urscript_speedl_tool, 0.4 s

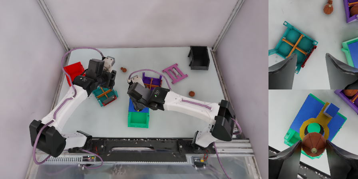R 7 789 375, -29 79 54, 87 -1 48, 44. L -161 759 489, 27 70 66, 92 0 -38, 51. Camera 968, -2 87 50, 100 3 0

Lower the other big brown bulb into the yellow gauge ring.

speedl(in_tool([0.002, -0.002, -0.002, 0.00, 0.02, 0.00]), a=5) # right
rq_move(255) # right
speedl(in_tool([0.000, 0.000, 0.001, 0.00, 0.00, 0.00]), a=5) # left
rq_move(99) # left
